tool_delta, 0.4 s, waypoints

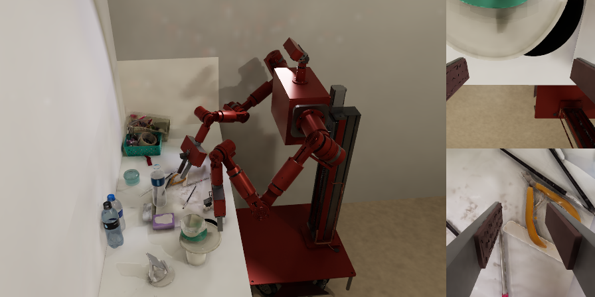R -200 1198 1536, -45 86 -23, -44 1 90, 38. L -17 1125 1152, 3 100 0, -11 0 99, 94. Camera 1260, 0 56 83, 100 0 0

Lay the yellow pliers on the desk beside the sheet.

R502509541498501503486 L500500500500500500500
